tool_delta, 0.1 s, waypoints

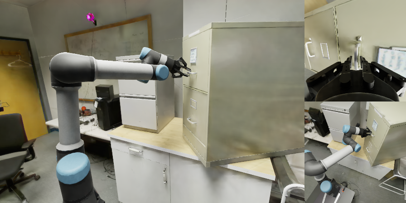R 213 51 925, 90 42 13, 42 -91 6, 24. Camera 592, -1 24 97, 100 5 0

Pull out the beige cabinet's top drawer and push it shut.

R499499501501501499493
